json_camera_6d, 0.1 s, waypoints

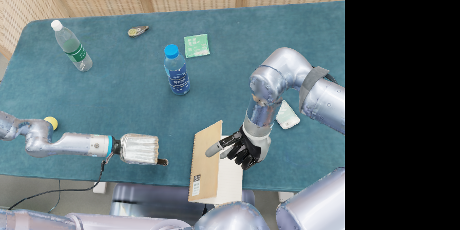R 110 98 714, -87 22 43, 47 21 86, 81, tips -26 81 127, -36 155 133, -33 84 76, -47 88 63, -61 83 52. L -75 133 863, 7 45 89, 99 9 -12, 82, tips 4 83 130, 18 153 144, 24 80 83, 42 84 81, 55 82 65. Camera 858, -16 -45 -88
{"right": {"position": [0.110, 0.098, 0.714], "rotation": [-0.095, -0.955, 0.282, 0.475, 0.205, 0.856], "gripper": 0.081, "thumb": [-0.026, 0.081, 0.127], "index": [-0.036, 0.155, 0.133], "middle": [-0.033, 0.084, 0.076], "ring": [-0.047, 0.088, 0.063], "little": [-0.061, 0.083, 0.052]}, "left": {"position": [-0.075, 0.133, 0.863], "rotation": [0.130, -0.890, 0.437, 0.989, 0.087, -0.117], "gripper": 0.082, "thumb": [0.004, 0.083, 0.130], "index": [0.018, 0.153, 0.144], "middle": [0.024, 0.080, 0.083], "ring": [0.042, 0.084, 0.081], "little": [0.055, 0.082, 0.065]}}

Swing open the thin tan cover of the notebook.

{"right": {"position": [0.081, 0.089, 0.709], "rotation": [-0.053, -0.955, 0.292, 0.467, 0.235, 0.853], "gripper": 0.080, "thumb": [-0.026, 0.080, 0.127], "index": [-0.036, 0.155, 0.133], "middle": [-0.033, 0.084, 0.076], "ring": [-0.047, 0.088, 0.063], "little": [-0.061, 0.083, 0.052]}, "left": {"position": [-0.123, 0.120, 0.853], "rotation": [0.137, -0.892, 0.431, 0.988, 0.095, -0.119], "gripper": 0.080, "thumb": [0.005, 0.082, 0.130], "index": [0.018, 0.154, 0.144], "middle": [0.024, 0.080, 0.083], "ring": [0.042, 0.084, 0.081], "little": [0.055, 0.082, 0.065]}}
